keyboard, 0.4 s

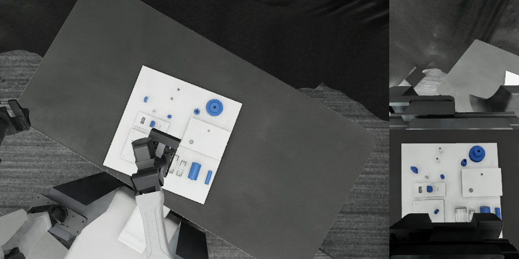R -113 1111 -59, 16 93 32, 92 -3 -39, 33. L -528 973 91, -10 67 73, 99 3 11, 74. Camera 1194, 0 100 5, 100 0 0

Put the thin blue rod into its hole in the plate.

R> d43 s18 k2 q1 x1
